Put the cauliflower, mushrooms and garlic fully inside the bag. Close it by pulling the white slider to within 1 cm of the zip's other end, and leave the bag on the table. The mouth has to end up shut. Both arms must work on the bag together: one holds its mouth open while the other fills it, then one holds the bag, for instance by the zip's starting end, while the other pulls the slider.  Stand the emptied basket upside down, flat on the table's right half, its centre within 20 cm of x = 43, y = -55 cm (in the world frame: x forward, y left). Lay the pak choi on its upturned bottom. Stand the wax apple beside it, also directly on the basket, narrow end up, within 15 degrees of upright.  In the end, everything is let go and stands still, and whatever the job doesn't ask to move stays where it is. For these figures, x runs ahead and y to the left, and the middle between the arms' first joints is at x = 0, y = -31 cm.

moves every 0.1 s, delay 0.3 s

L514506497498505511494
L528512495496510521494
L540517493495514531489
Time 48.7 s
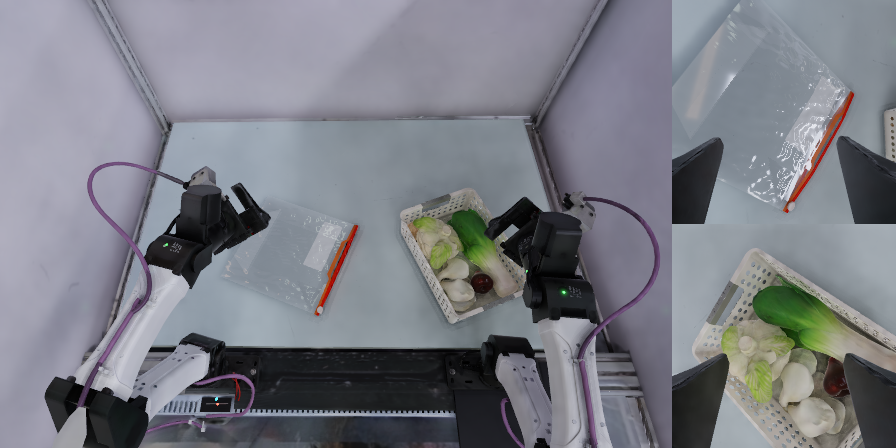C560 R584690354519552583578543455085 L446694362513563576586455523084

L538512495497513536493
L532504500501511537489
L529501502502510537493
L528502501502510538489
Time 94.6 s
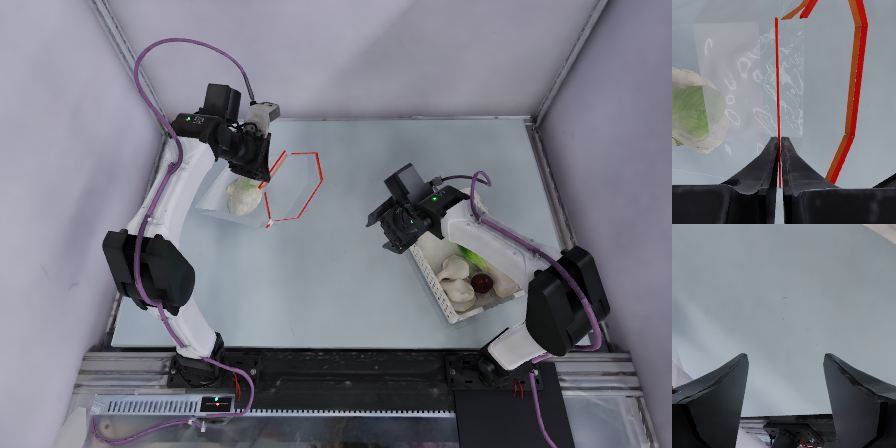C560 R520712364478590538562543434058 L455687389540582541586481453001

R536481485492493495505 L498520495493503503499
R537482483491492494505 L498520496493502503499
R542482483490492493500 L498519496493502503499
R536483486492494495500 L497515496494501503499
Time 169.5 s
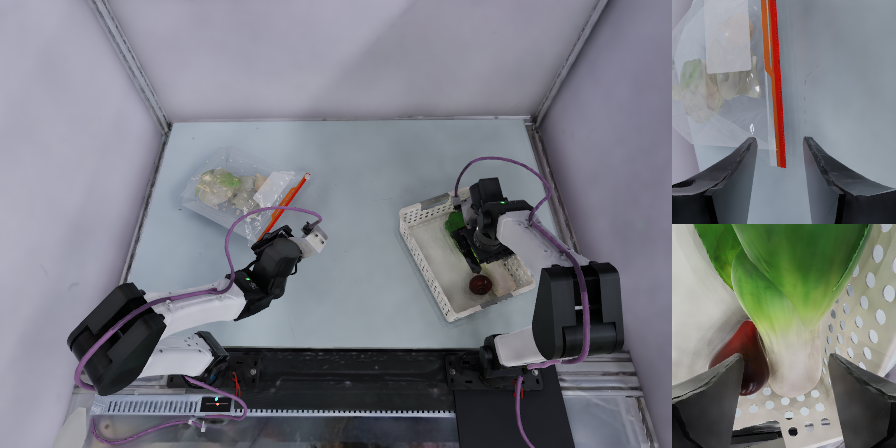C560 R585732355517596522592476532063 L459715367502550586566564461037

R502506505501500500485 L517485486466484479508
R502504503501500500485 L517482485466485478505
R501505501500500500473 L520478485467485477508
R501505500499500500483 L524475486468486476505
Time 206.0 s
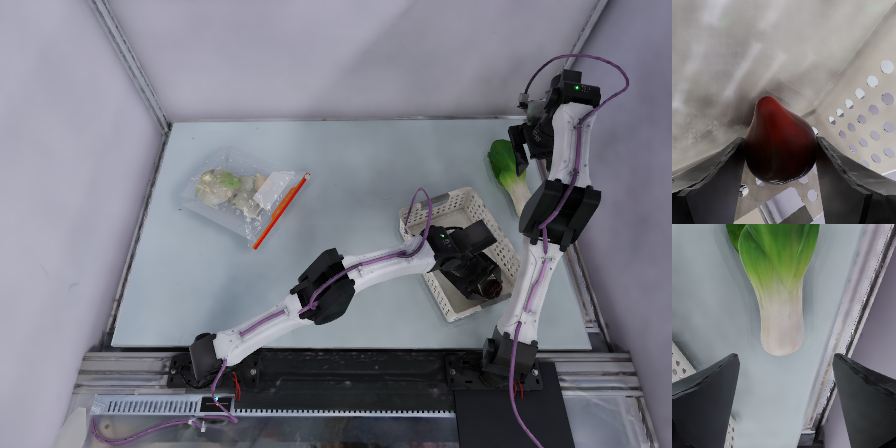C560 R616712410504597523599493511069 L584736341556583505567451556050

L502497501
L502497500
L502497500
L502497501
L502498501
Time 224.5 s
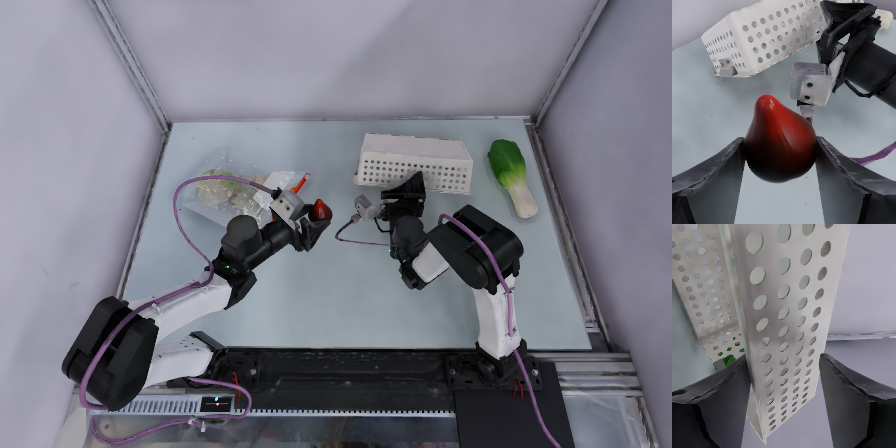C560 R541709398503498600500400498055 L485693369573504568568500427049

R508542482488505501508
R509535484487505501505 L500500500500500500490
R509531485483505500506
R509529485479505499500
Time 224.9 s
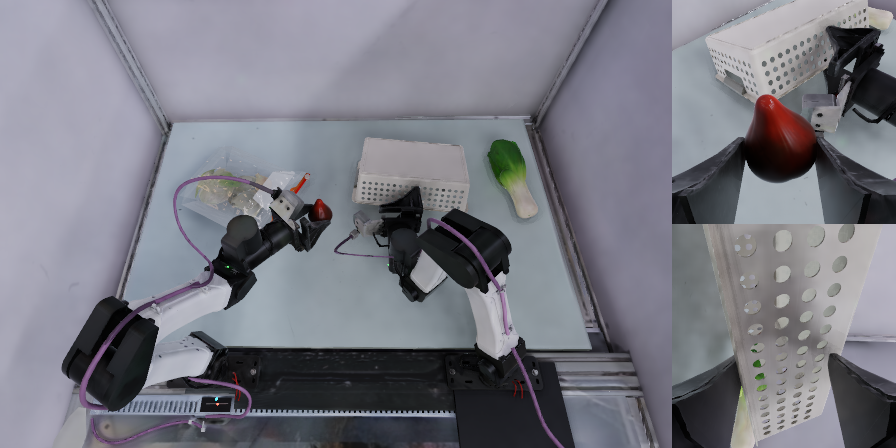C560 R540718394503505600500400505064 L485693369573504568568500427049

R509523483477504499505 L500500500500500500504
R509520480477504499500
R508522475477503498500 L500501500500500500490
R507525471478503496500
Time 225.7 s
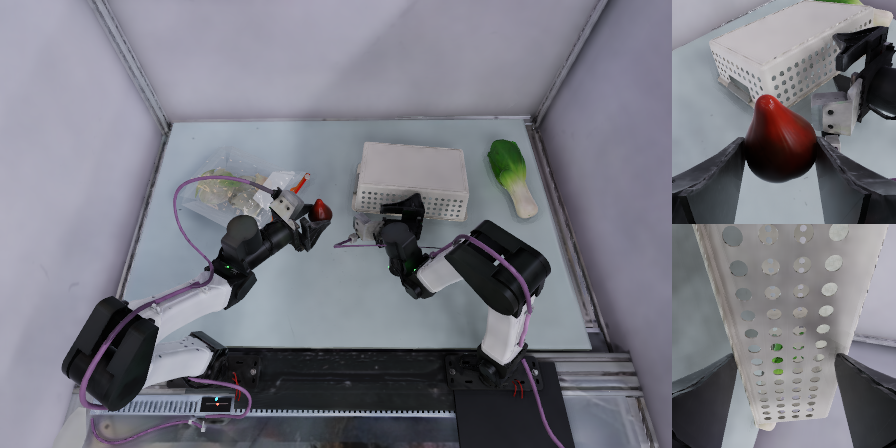C560 R539720388503529596505404529072 L485693369573504568568500427049

R510516479489503496500
R510516479489504496500
R511516479489504495500 L500500500500500500504
R511517481490504495500
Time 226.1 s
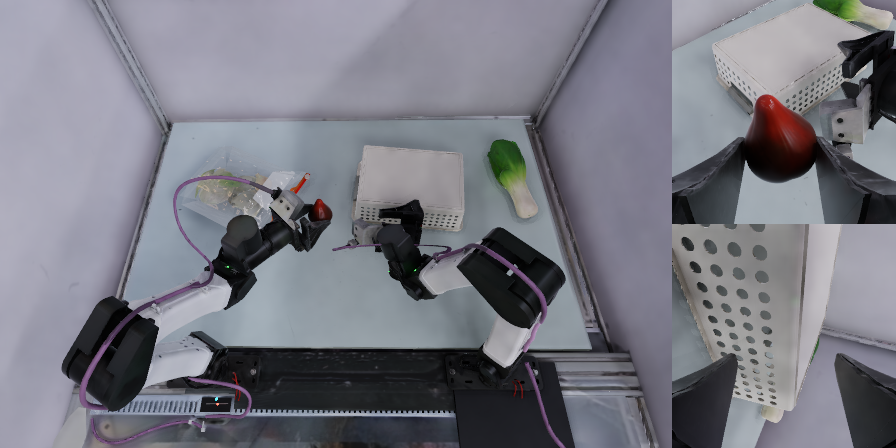C560 R539721384503536593505407536072 L485693369573504568568500427049

R511516485492504495500 L500500500500500500490
R512514488494504495500
R511513490495504495500
R511512490495504496500 L500501500500500500504
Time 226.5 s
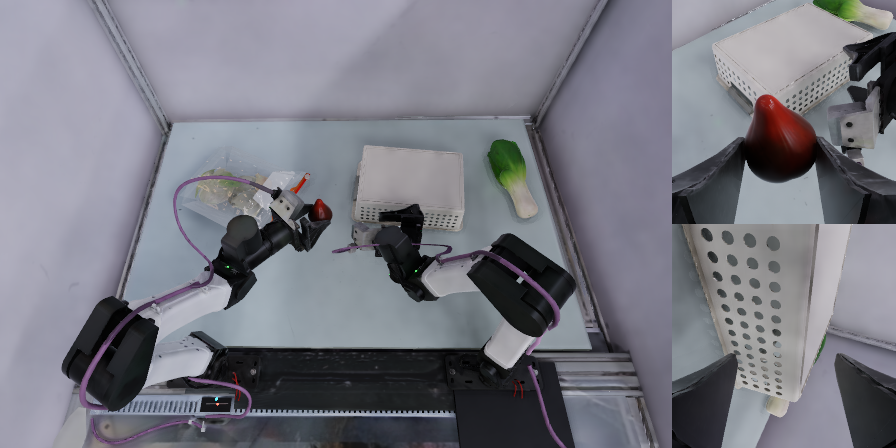C560 R539722381502540591505409540072 L485693369573504568568500427049

R511512490495504496500
R511511491496503496500 L500500500500500500490
R510508493497503496500
R508505495498502497500
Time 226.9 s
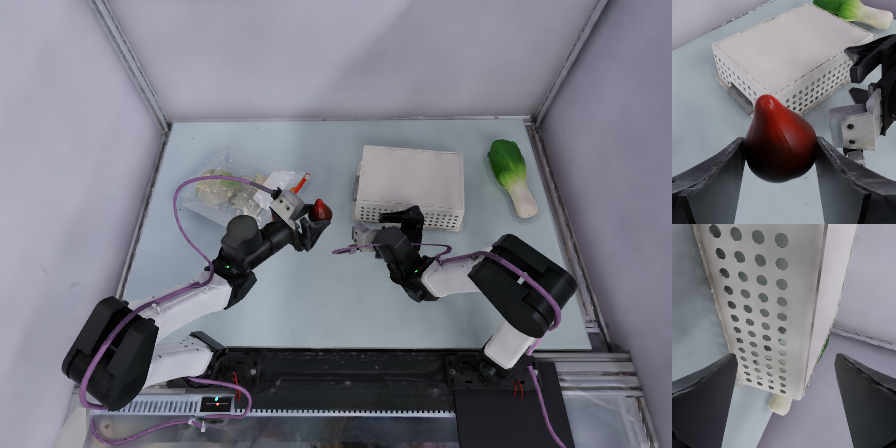C560 R539723381503542591505409542072 L485693369573504568568500427049

R505503497499502498500 L500500500500500500504
R502501499
L500501500500500500490
hold
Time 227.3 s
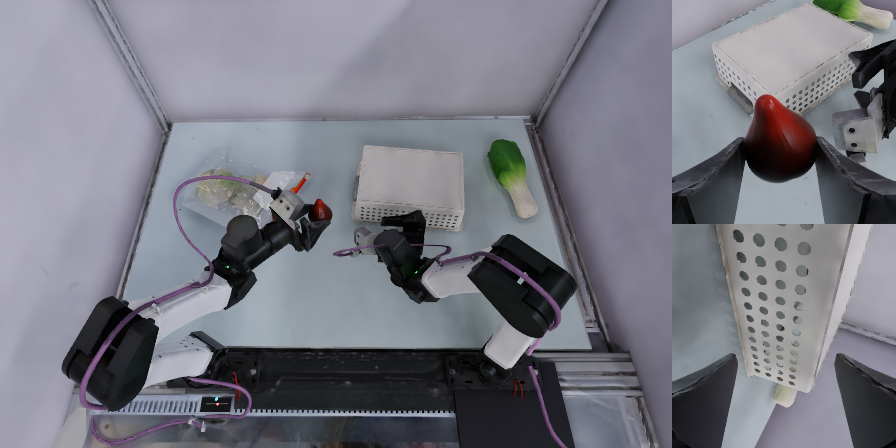C560 R542725379507545589503410544072 L485693369573504568568500427049

hold
R512481497496508505500 L500500500500500500504
R525463493492516511500
R538449494489524516500 L500500500500500500490
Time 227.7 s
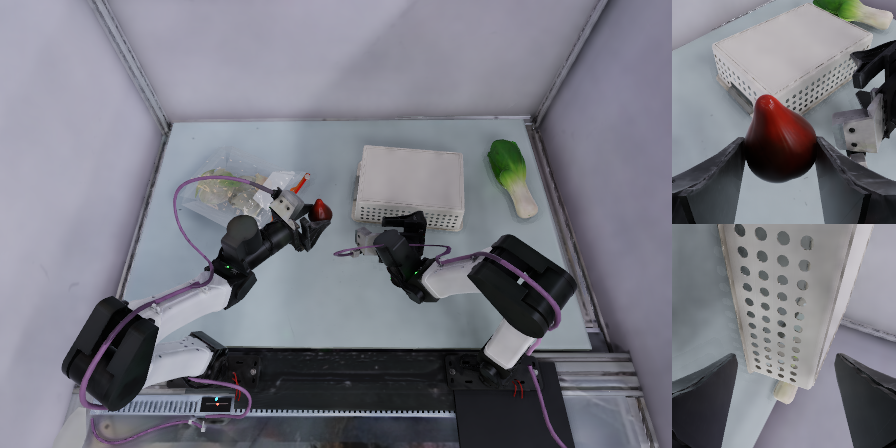C560 R542725379507544589503410544072 L485693369573504568568500427049

R545445499488529519500
R555467502483530518500
R560492502476528516500 L500500500500500500504
R562508508474527518500
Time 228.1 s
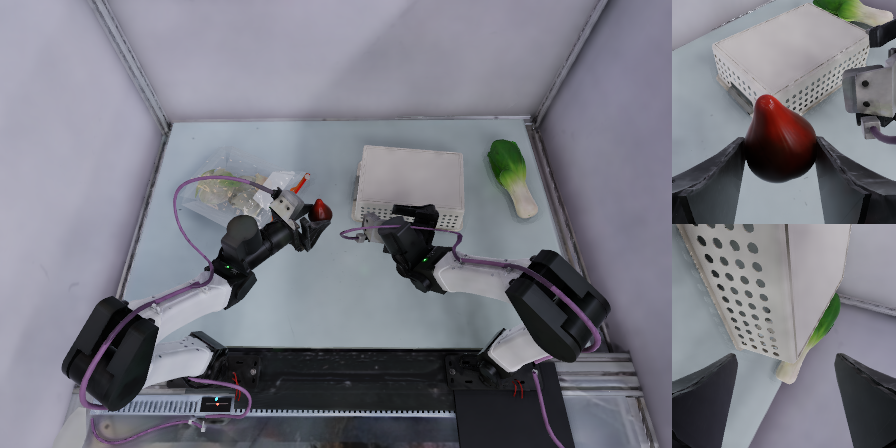C560 R550708379516548586526413543072 L485693369573504568568500427049

R560511515475526520500 L500500500500500500490
R556513521477525522500
R553514523478524524500
R550516524480524525500 L500500500500500500504
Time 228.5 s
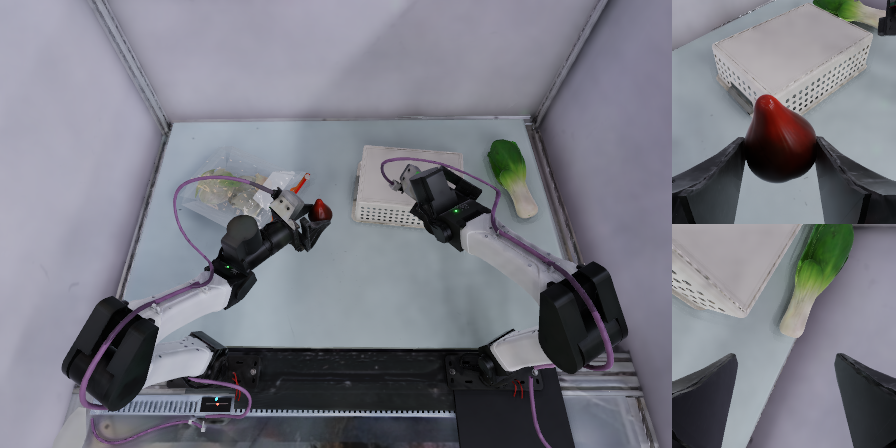C560 R574702385535566566557429541072 L485693369573504568568500427049

R548517526482523525500
R545525527483522524500 L500500500500500500490
R543531527483521524500
R542535528483521523496
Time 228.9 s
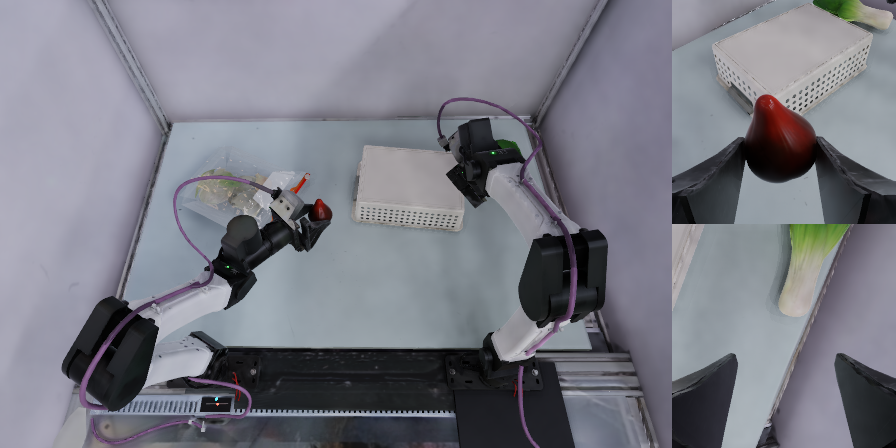C560 R592703394537580547578446532072 L485693369573504568568500427049

R541537528484521523500 L500500500500500500504
R524528515488515518500
R506520499490508514500 L500500500500500500490
R491510486492502510500
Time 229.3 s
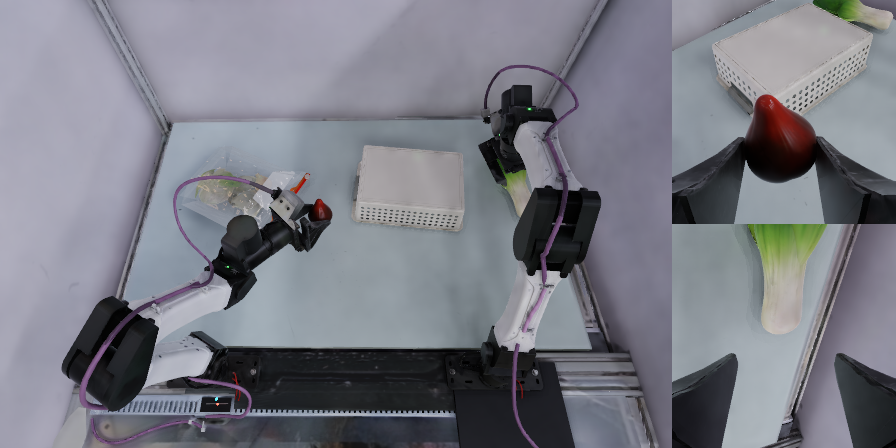C560 R612712409530591527593465513070 L485693369573504568568500427049

R487501493496499507500
R490500500499498506500 L500500500500500500504
R492499502500498505500
R494500502500499504500 L500500500500500500490
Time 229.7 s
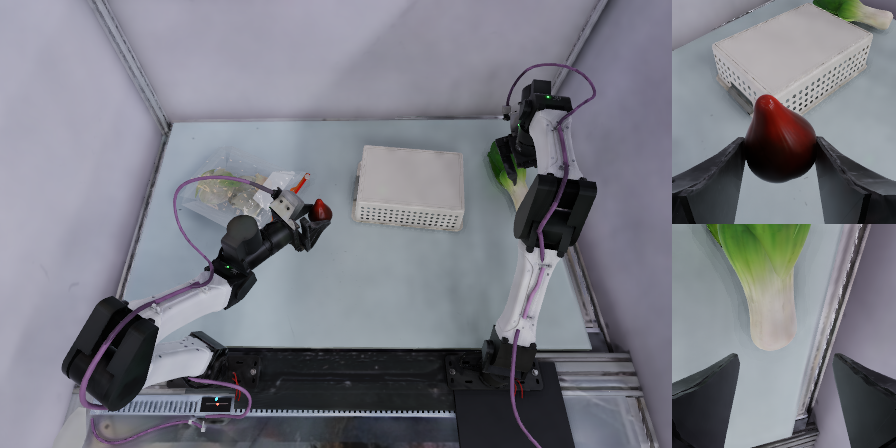C560 R614716406527595518595471510069 L485693369573504568568500427049

R497503501
R498505500
R500506500 L500500500500500500504
R501505500
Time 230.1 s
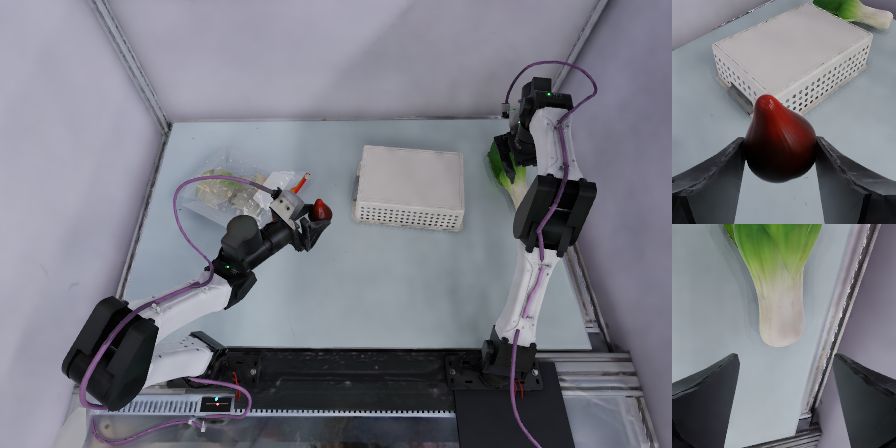C560 R612714407523595520596475511069 L485693369573504568568500427049

R501503500 L500500500500500500490
hold
L500500500500500500504
hold
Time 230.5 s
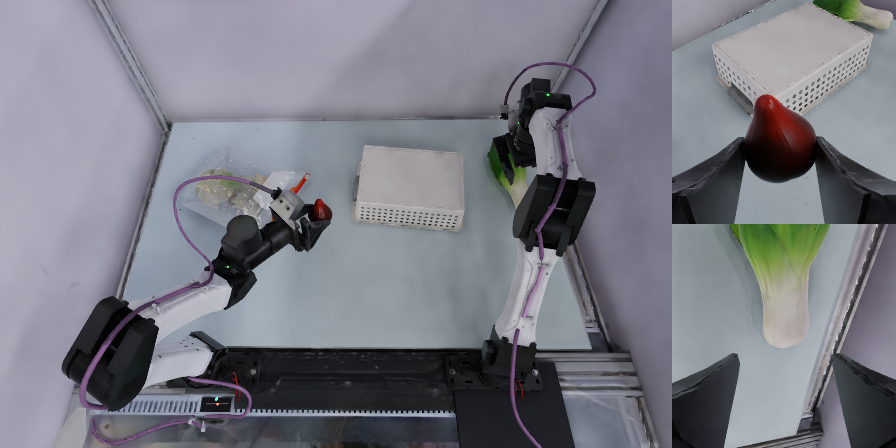C560 R612716407522596518596476511069 L485693369573504568568500427049

R503513504501502500500
R506528507501504500500 L500500500500500500490
R507530507501504500500
R508539507500505500500 L500500500500500500504
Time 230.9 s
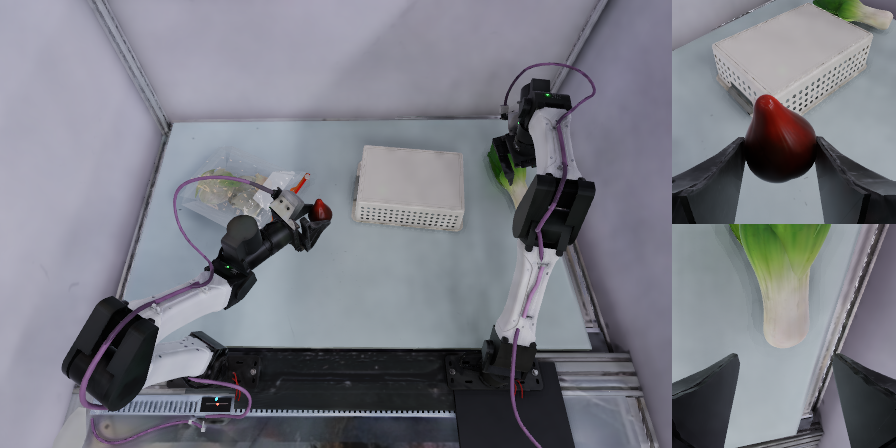C560 R612716407522596518596476511069 L485693369573504568568500427049

R509539506500505500500
R508532506501504499500
R510529505501504499500 L500500500500500500490
R511525505501503499500
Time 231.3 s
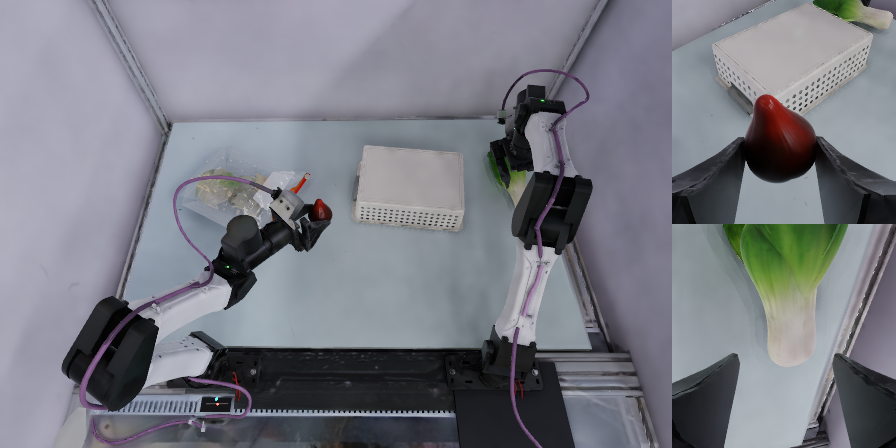C560 R612725409522596517597476508069 L485693369573504568568500427049

R511523504501503499500 L500500500500500500504
R510520501
R509518500
R508517500 L500500500500500500490
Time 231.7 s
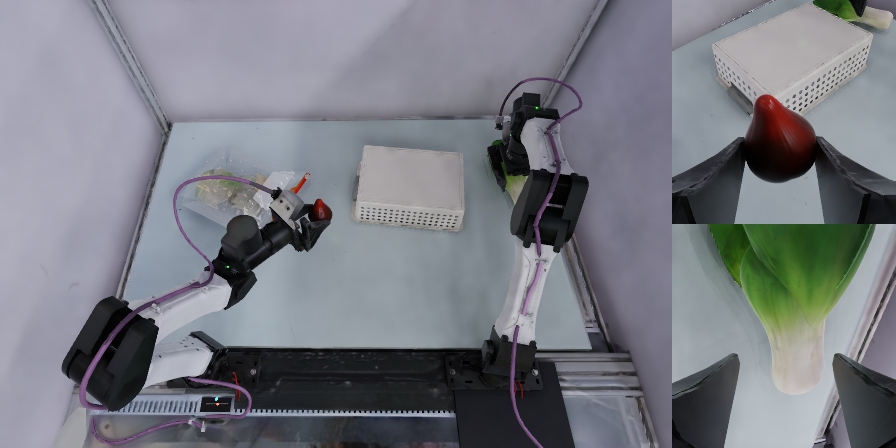C560 R613730411522596518597476507069 L485693369573504568568500427049

R508517500
R508518499 L500500500500500500504
R509519498
R508517497
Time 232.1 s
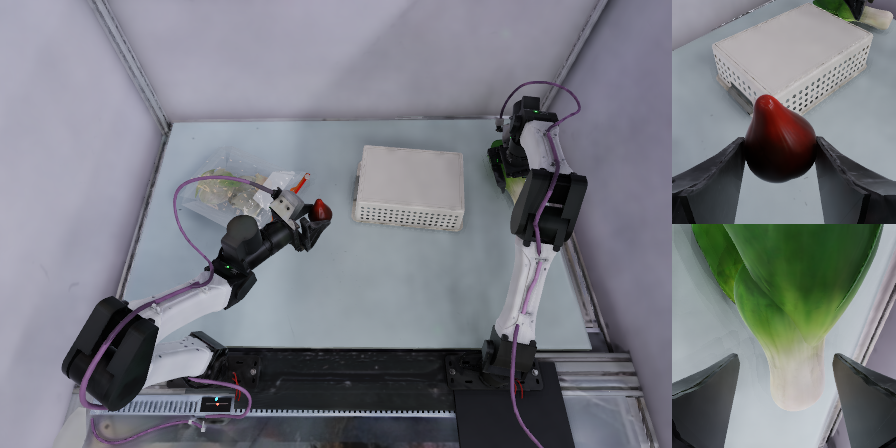C560 R614733412522596519597476506069 L485693369573504568568500427049

R507514497 L500500500500500500490
R506511496
R506509496499501499482 L500500500500500500504
R506509496499501499482
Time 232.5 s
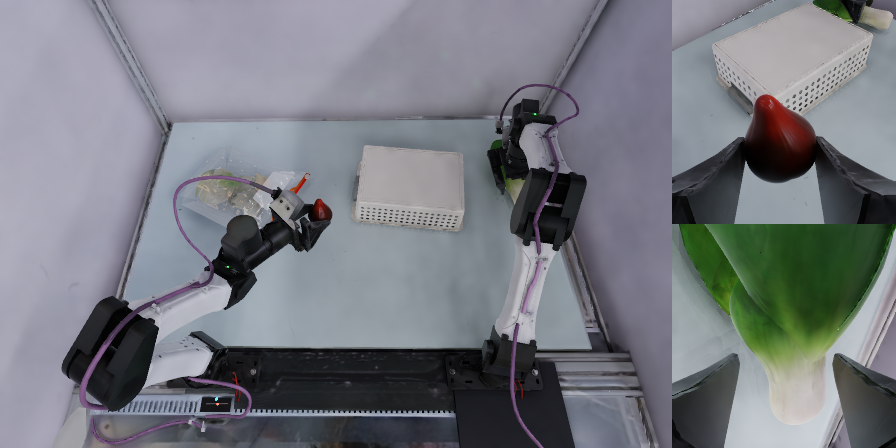C560 R615736412522596518597476506069 L485693369573504568568500427049

R506509496499501499487
R505507496 L500500500500500500490
R504505497
R503502498 L500500500500500500504
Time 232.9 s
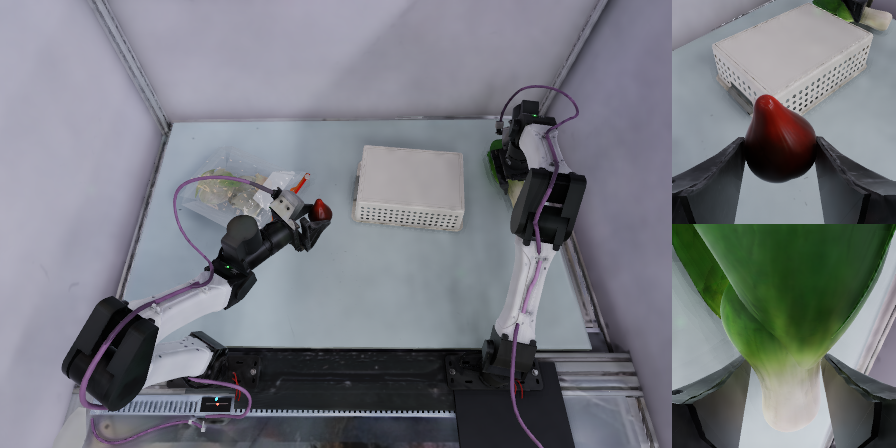C560 R615737412522596519597476505052 L485693369573504568568500427049

R502500498499500499482
R501499499499500499482
R501500499499500499487 L500500500500500500490
R501500499499500500492
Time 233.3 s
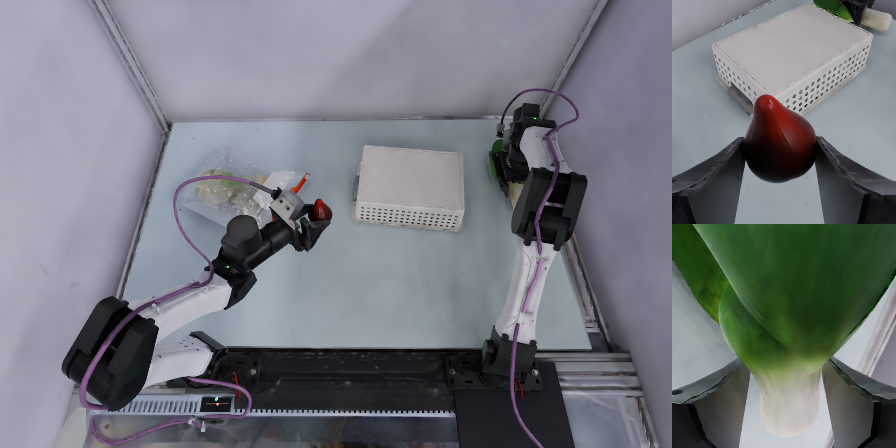C560 R616738412523596518597476505048 L485693369573504568568500427049

R500500499499500500492 L500501500500500500504
R500499499499500500492
R500499499499500500475
L500500500500500500490
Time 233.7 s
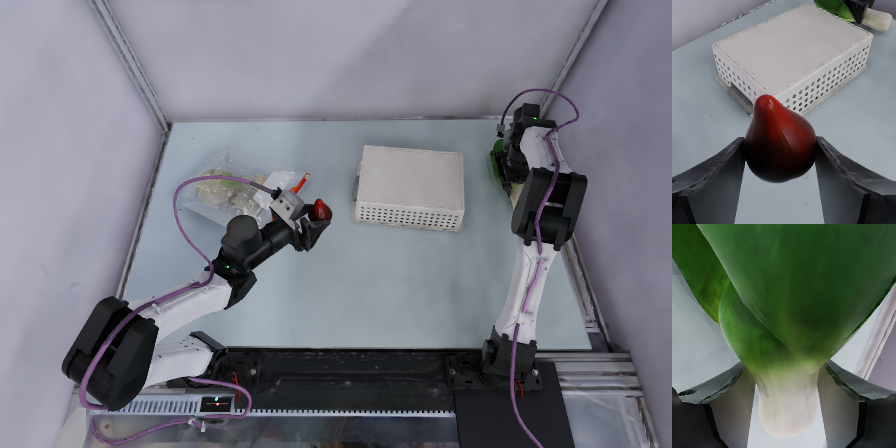C560 R616738412523596518597476505043 L485693369573504568568500427049

hold
L500500500500500500504
hold
hold
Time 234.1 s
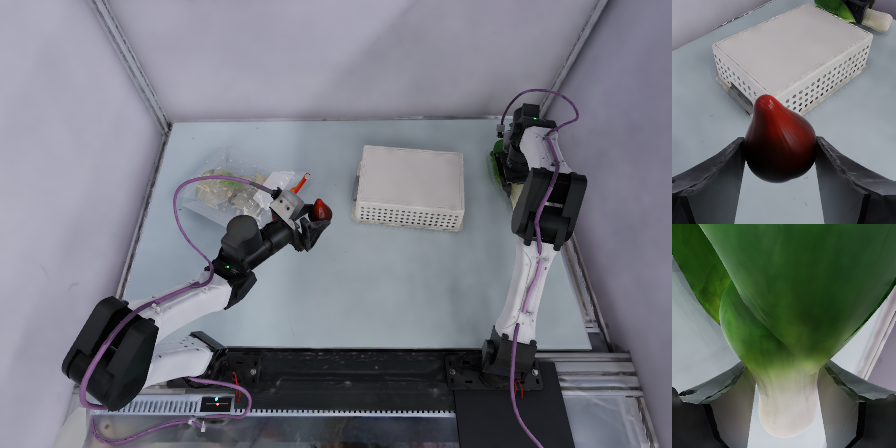C560 R616738411523596517597476505042 L485693369573504568568500427049

hold
L500501500500500500490
hold
L500500500500500500504
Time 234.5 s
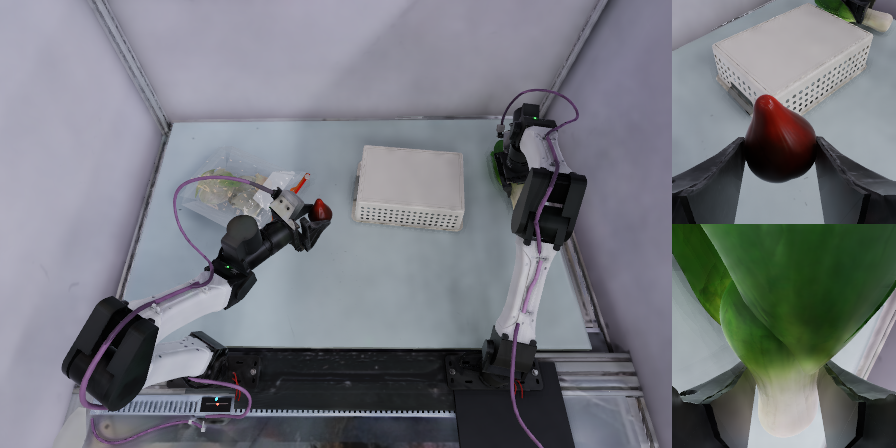C560 R616738411523596517597476505042 L485693369573504568568500427049

hold
hold
L500501500499500500490
hold
